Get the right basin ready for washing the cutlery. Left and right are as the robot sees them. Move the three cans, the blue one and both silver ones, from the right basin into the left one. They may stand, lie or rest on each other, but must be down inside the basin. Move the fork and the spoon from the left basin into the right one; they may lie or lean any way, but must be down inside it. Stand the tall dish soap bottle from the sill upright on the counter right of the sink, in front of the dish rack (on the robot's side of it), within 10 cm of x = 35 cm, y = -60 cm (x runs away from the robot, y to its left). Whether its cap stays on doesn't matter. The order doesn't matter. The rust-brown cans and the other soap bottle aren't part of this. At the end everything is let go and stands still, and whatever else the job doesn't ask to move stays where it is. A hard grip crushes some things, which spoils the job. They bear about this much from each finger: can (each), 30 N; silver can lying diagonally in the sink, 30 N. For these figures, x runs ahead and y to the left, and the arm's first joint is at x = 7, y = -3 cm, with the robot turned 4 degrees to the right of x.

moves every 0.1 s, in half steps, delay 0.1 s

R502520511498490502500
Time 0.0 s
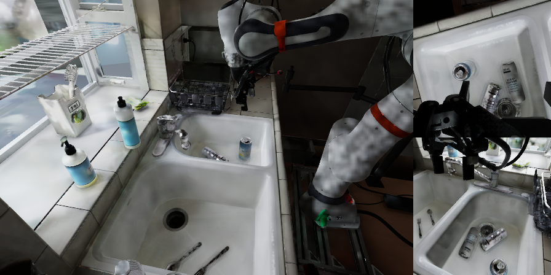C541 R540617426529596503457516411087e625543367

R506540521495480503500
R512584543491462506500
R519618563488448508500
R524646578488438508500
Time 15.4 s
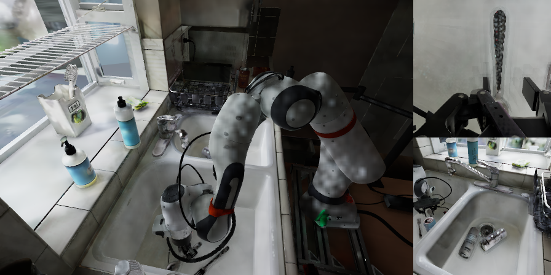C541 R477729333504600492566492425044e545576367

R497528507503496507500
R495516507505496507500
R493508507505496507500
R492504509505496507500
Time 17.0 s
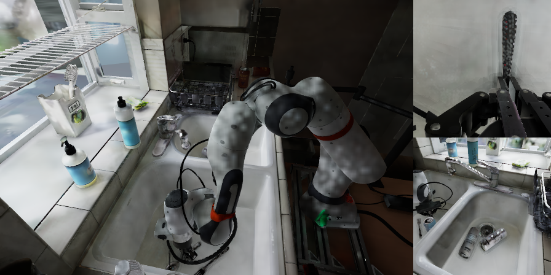C541 R477735334501600494568495426008e543580366

R504500501
R504500501
R504500501
R504500501
R504478501
R504456501
R507408497503510496493
R509362494505520495493
R521320488512540490493
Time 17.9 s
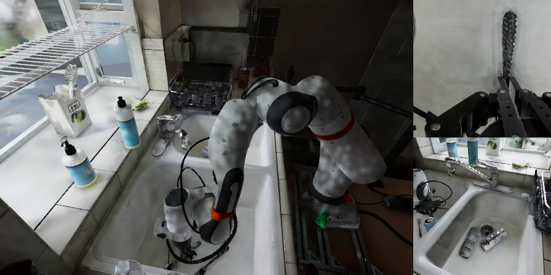C541 R476731334500600494565496425008e545577366

R532296482519558487493
R546288482523570486492
R555290488525576486492
R567300512525576488493
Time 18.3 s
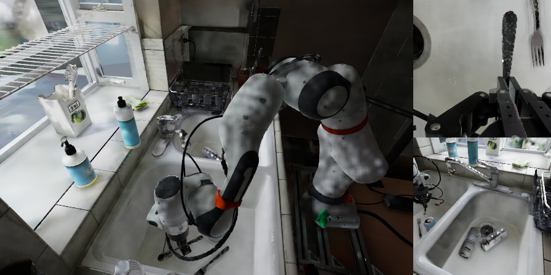C541 R476705332503600503542501409008e557563363

R573310534524574490493
R585332567520564493493
R593348591517554495492
R604376617513540494493
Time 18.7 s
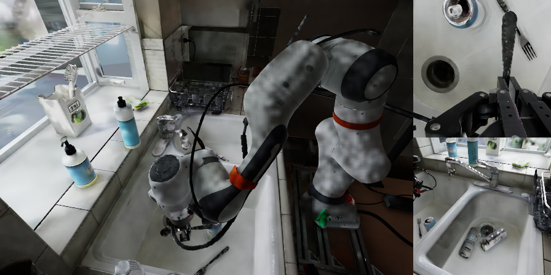C541 R483679336509599514507513401008e574552362

R612396633509530496493
R613422645505518497493
R616438652503510496493
R615448656
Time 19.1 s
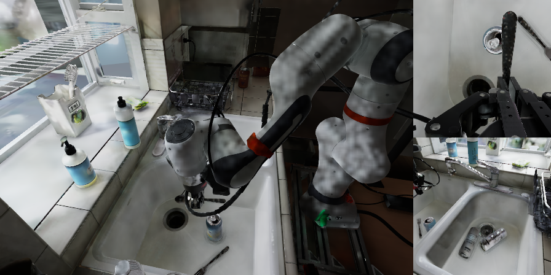C541 R495666356512598517490518402008e591544368

R613452655
R611454655498494498493
R610452653498492498493
R610458653498492498492
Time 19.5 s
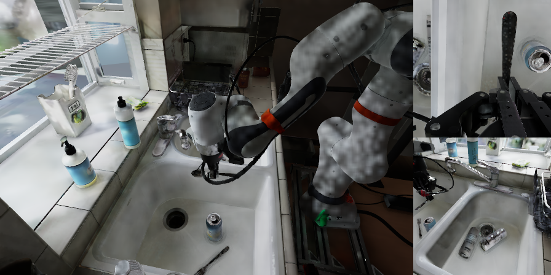C541 R508661380513598518488519403008e607542373

R608466652498494498493
R604484652500498498493
R598500651502502498493
R587524644504508499493
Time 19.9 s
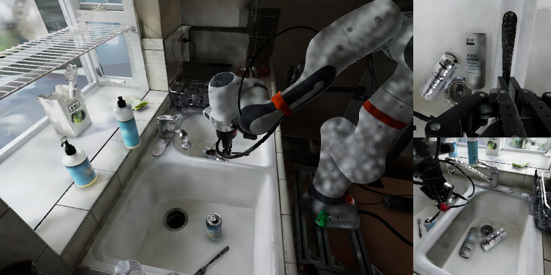C541 R522659405514597518487520403008e620542375

R575544642506510501493
R564570636508516501493
R555590632510518500493
R544614624512524500493
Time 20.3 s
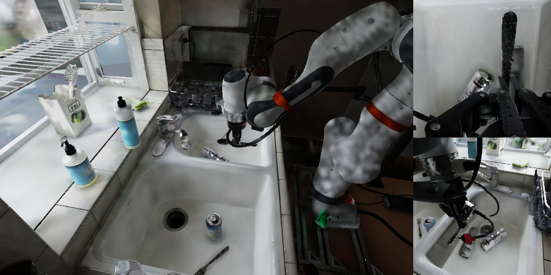C541 R534666426514597520478523405008e621542376

R535630618514528499493
R528642613516532499492
R524650612516534499493
R520650610516532499493
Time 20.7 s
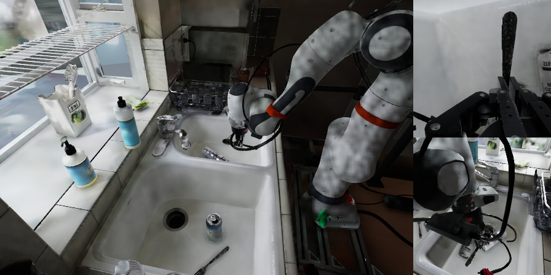C541 R540684442515596525464529411008e605543382

R516650613516530499493
R509636595513522496493
R504624578509514496492
R497596558507506495493
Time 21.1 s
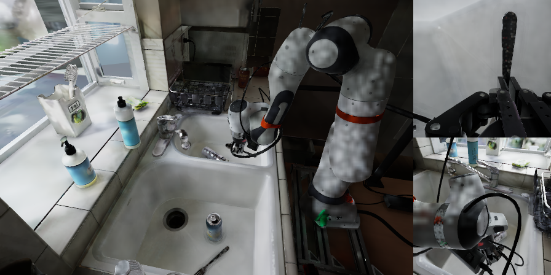C541 R545705454518594528451533420008e583550392

R494572546505502497493
R493542537
R492518531
R491504527504500499521
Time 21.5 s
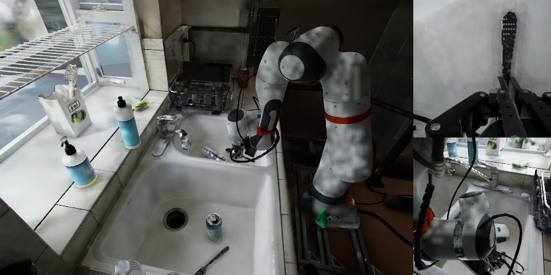C541 R545716457519594529449535421008e571557397

R491498525502500498521
R494498523502498498521
R494498521502498498512
R499500518
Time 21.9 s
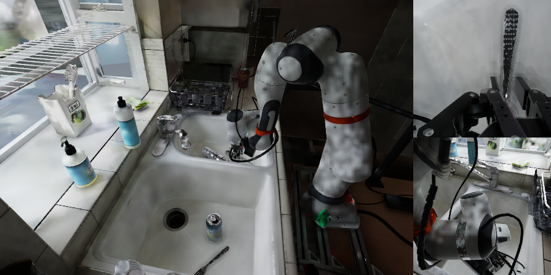C541 R544716458519594530449535421028e570558398

R502502513
R505502507
R504502503
hold
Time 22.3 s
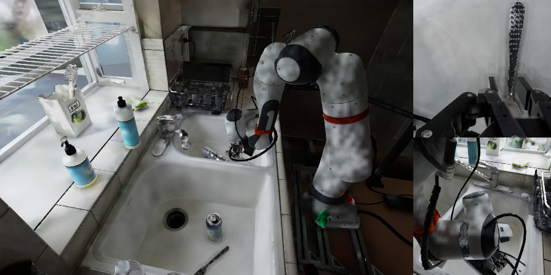C541 R544717460519593530449536422030e569559399

hold
hold
hold
R496476491
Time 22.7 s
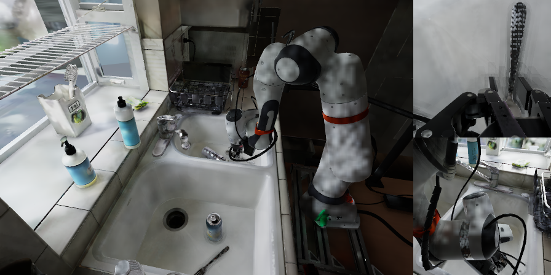C541 R544717460519593530450536421030e569559399

R489452484
R467422471497504504500
R446394461495508507500
R408396456488516512540
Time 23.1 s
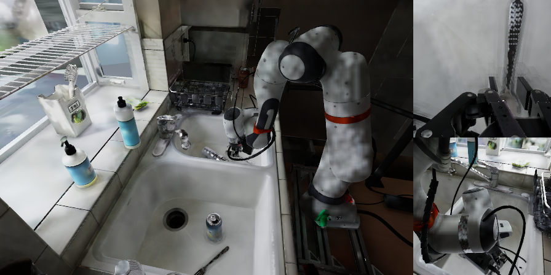C541 R541712460520593531450537421030e572556397

R380408455483522515540
R367436463478526518540
R365464471476528518540
R395488483479526514539
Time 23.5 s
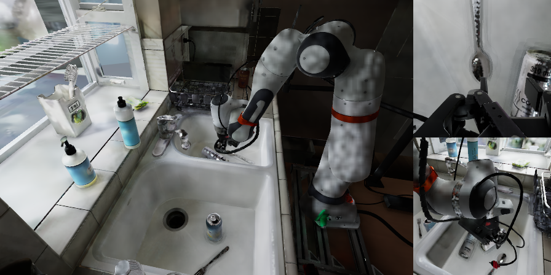C541 R523699454515596522440527425053e578552392

R423502490482522511530
R456512496487516506522
R478514498491510502513
R490512498494506501500
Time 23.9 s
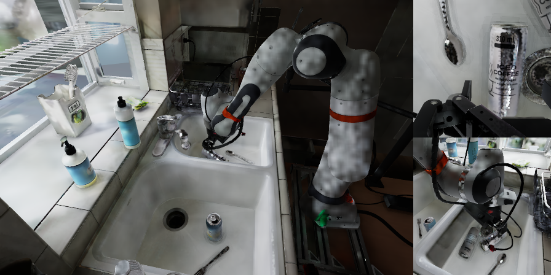C541 R512697452512598514432518429086e575553393

R494508497496504501500
R495506495496504501500
R495504493496504501500
R497504495
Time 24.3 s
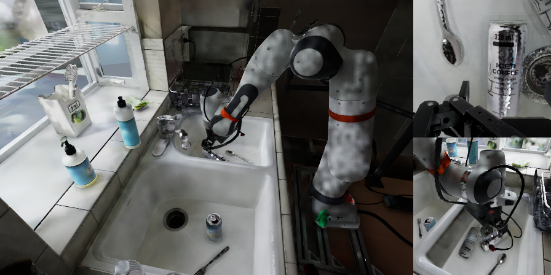C541 R511698453512599513431517430088e574554394

R496502497
hold
hold
hold
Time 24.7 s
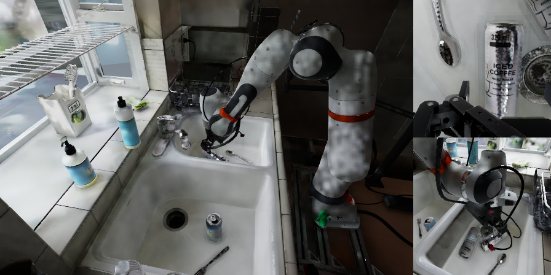C541 R511699452512599511430516430088e573555394

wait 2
R495518503
R491538506500498500500
R488570512
R485596517500496502500
R486598520
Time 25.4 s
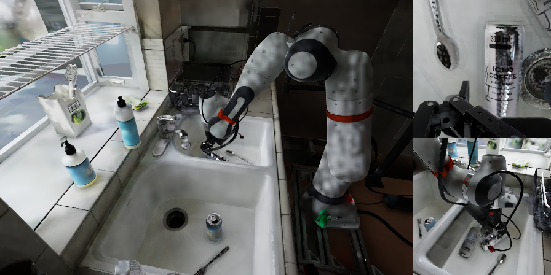C541 R511703452513599510431517430088e570557396

R490592521
R497568514
R500548508503500505500
R497526504503500507500
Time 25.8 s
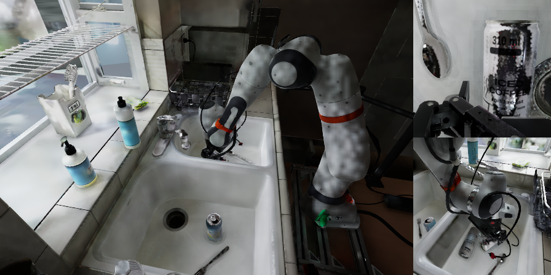C541 R511716454514599510431517429088e563564400

R495510503503500507500
R493502505503500507500
R493500505503500507500
R493500505503500505469
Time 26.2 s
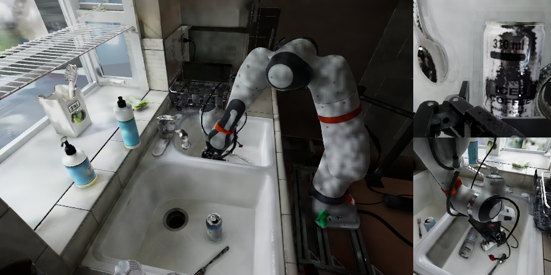C541 R512719454513599510431516429088e562565401

R493500503503500505469
R498502502503500505472
R500502500502500502481
R504502499502500500490
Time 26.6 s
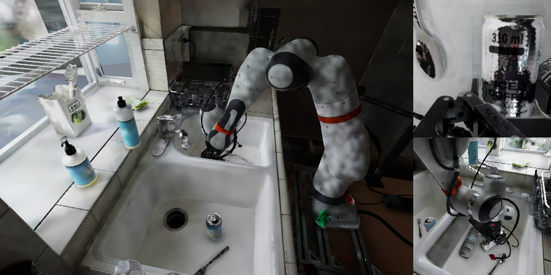C541 R510719454511599511431516429062e562566401

R506502499
R507480497
R507460497
R513416486
R519376475
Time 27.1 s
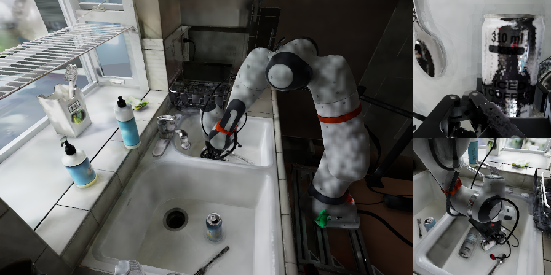C541 R510718455510599511431515429057e563564401

R531360455
R542358439
R546384437
R545412445
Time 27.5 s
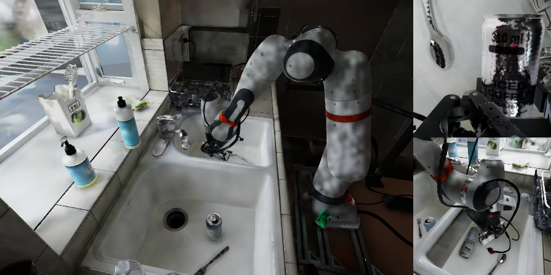C541 R510703450509599511431514429057e572556395

R539444465
R530466479
R524478490
R519484495
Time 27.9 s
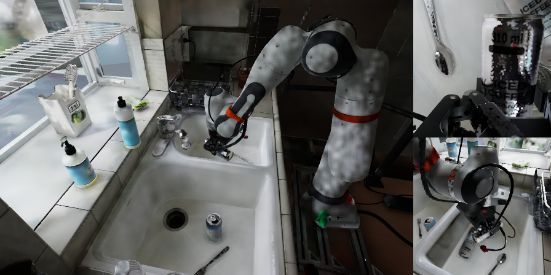C541 R513696445509599511431514429057e579551391

R515482497
R513482498
R511482498
R507486497
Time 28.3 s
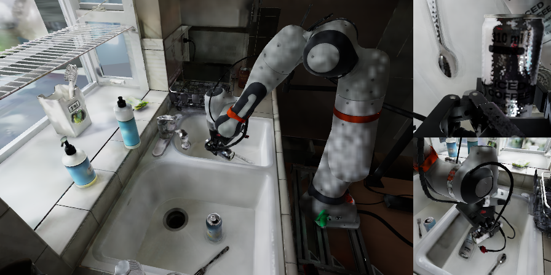C541 R515695445511599511431515429057e580550390

R504492499
hold
hold
hold
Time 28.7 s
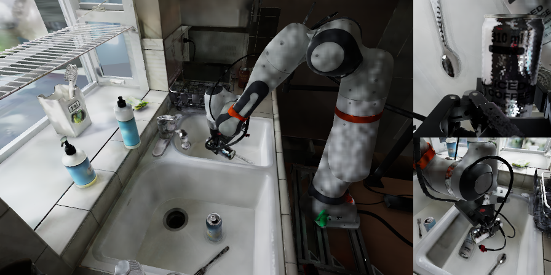C541 R516693445511599512431516429057e581549389

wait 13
R504484489498498502500
R510468478
R523430451498494502500
R539394424496490501500
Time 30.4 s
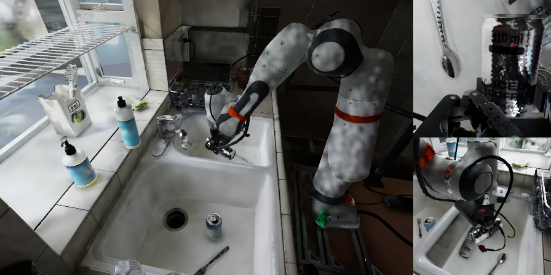C541 R516692444511599512431516429057e583549388

R551362400496488501500
R562342387495486503500
R564338378495486503500
R563342371495486505500
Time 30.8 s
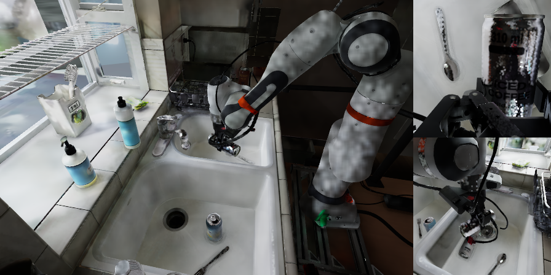C541 R520676433512599511435516426057e598544380

R550356361493488505500
R536368350493490505500
R516386340495494505500
R498400335
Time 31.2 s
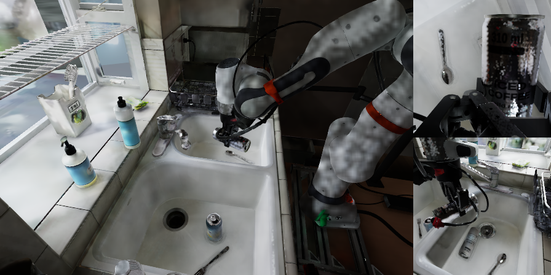C541 R524654415510599510440514422057e621542370

R476420333
R460434334496504499500
R441450336496506499500
R426462340496508497500
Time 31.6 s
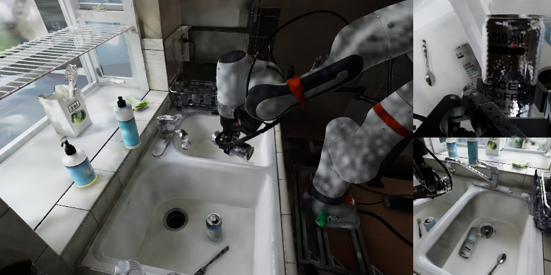C541 R520642391508599511440514421057e629544365

R414474339497510495500
R406482340495510493500
R400488339495510493500
R396490338496510491500
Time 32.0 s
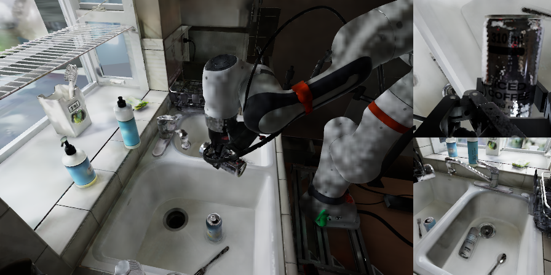C541 R509637368506599513437514424057e622543365

R393506342494508491500
R389520345494504491500
R392556372493498493500
R393586399493492493500
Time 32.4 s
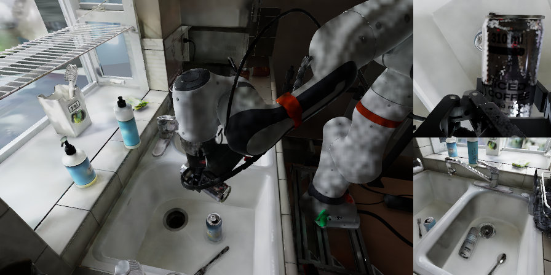C541 R495638345507599512435513425057e604542365

R403624441491486494500
R411648473491480496500
R429664507490476498500
R444666528488472500500
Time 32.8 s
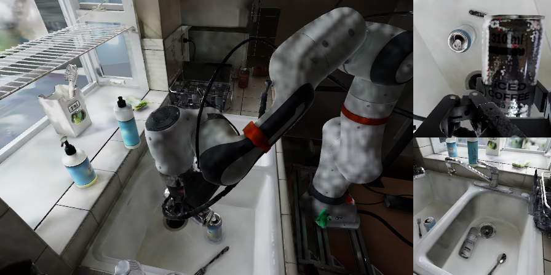C541 R483656337509599510440513421057e584547367

R455664546487470502500
R465662557487470504500
R471662560489468504500
R473662558489468504500
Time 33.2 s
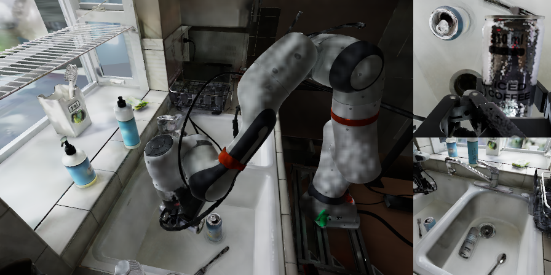C541 R476681344507600506451509413057e569554370

R473662556489468506500
R471664556489468506500
R472662554489470506500
R470660549491472506500
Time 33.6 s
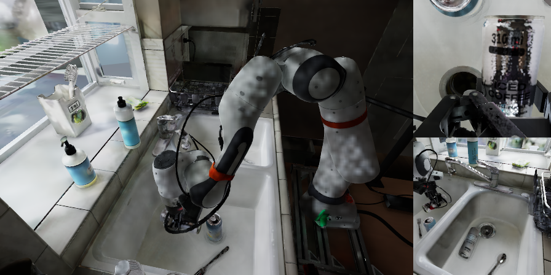C541 R474706354505600503465504406057e557563376

R471640533493480505500
R472622517493486505500
R473590503495490503500
R474564497497494504500
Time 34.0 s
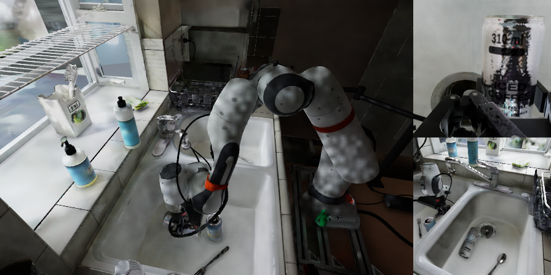C541 R473727360504600500473501404057e546575380

R476534498499496504500
R478514498499496504500
R480502498499496504517
R482498499499496504517
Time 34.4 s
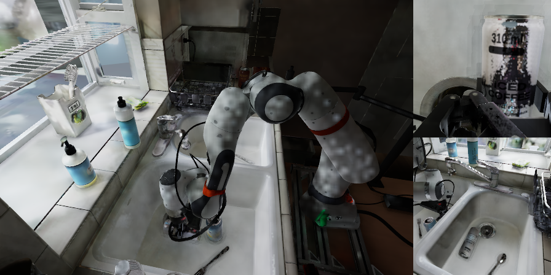C541 R472734360504600499474501403058e542581380

R486500499499496504515
R488502500499496504506
R490502500
R494502501
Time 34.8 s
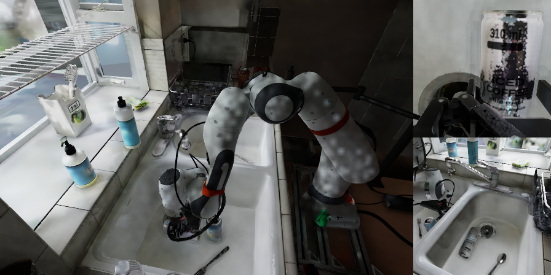C541 R471733359503600499475500403074e542581380

R496502499
hold
hold
hold
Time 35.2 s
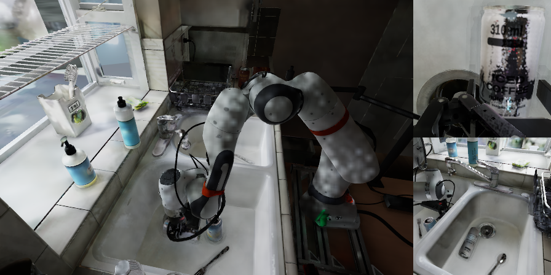C541 R470734359502600499476500403074e542581380

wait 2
R500480500
R500462500
R507428493500492498500
R519398485501482496500
R545392466500460490500
R572396452501442486500
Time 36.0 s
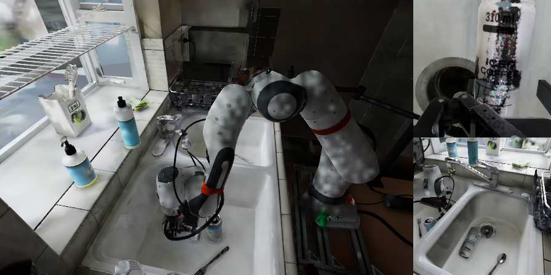C541 R467727358501600500482500402074e544578379

R603418430499426484470
R626438414499416484470
R638466404499418484473
R642484404501424484482
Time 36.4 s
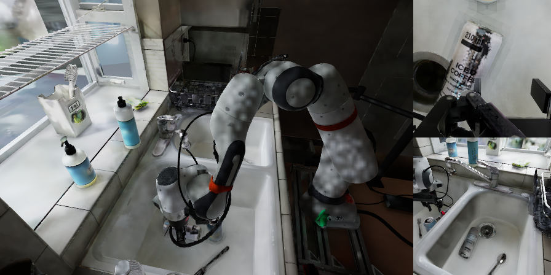C541 R477718345506600499519498402058e550570378

R629494420501434486491
R612498433500442488500
R585494457501456492500
R564490475503468494500
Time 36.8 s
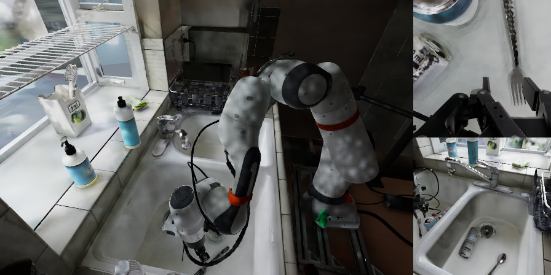C541 R493719329512599500550494414044e551568375

R542488494503480496500
R528484505505488497500
R518482512504494499500
R516482513504496499500
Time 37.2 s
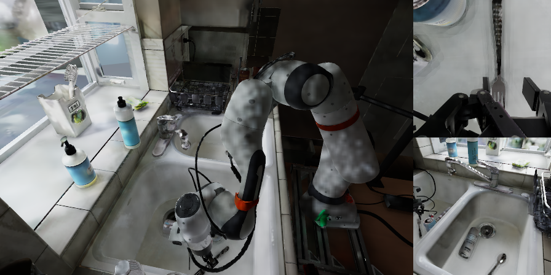C541 R498720325513599500559492419044e551568373

R516482513
R516482513
R516482513
R512486510
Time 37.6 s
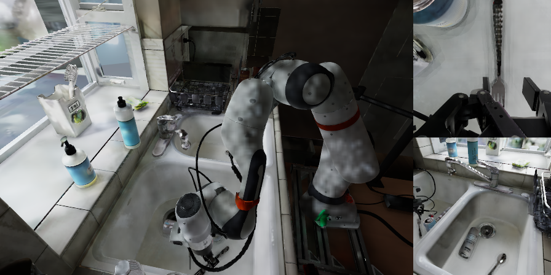C541 R499719326514599501560493420044e552567373

R509490508
R503496505
hold
hold
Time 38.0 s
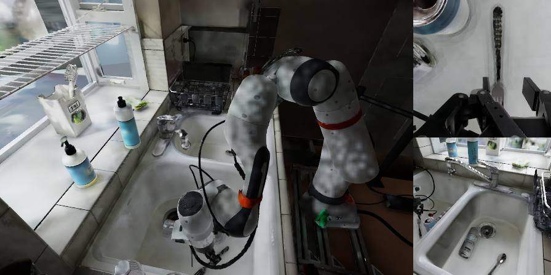C541 R500717327514599503560494420044e554566373

R498504498
R499504496
R499504496
R499504496
R499504496
R498504498
R498504498
R498504498
R498504498
R498504498
R498504498
R496502497
R496502497
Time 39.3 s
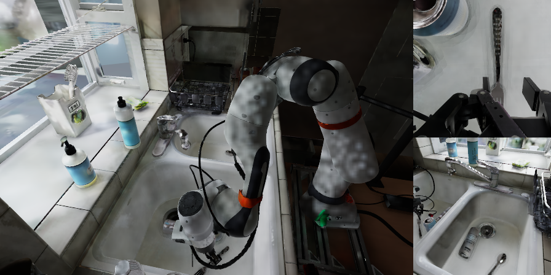C541 R500718327514599503560494420044e554566373

R494500497
R494500497
R500520502500498500500
R507540507500496500500
R512564510500494500500
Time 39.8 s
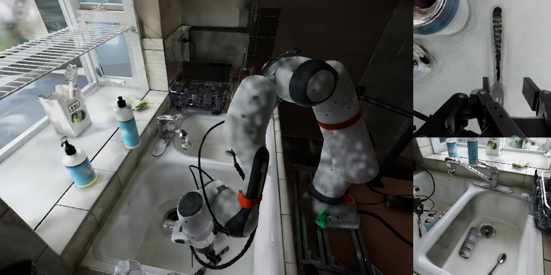C541 R500719327514599503561494421044e553567374

R512582512500494502500
R511574506
R508560501
R504540499
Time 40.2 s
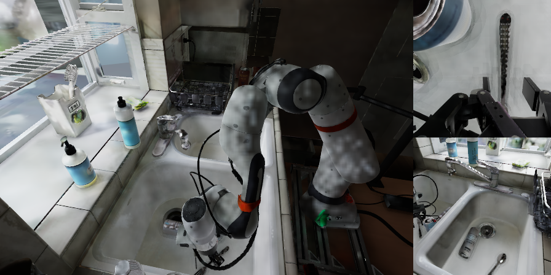C541 R503728330515599503563493423044e548571374

R502526500
R500514500
R498508500
R496504499
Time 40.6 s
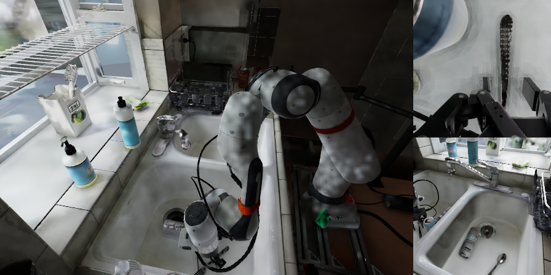C541 R505733330515599503564493423044e546574373

R496502501
R496502501501502504460
R496504501501502504460
R498502500502502502460
